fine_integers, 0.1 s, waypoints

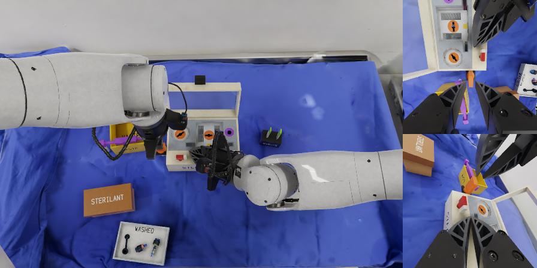R 364 35 80, 47 66 -59, 84 -14 52, 0. L 377 128 133, 1 0 -100, -100 1 -1, 28. Camera 115 21 825, 37 0 -93, -1 -100 0
36444,3503,7965,-18284,-19849,-13690,0,37747,12777,13253,-22113,22230,-74,2808

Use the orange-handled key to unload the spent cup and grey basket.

36433,3399,7773,-18461,-19783,-13677,0,37599,12874,12121,-22180,22217,-30,2771
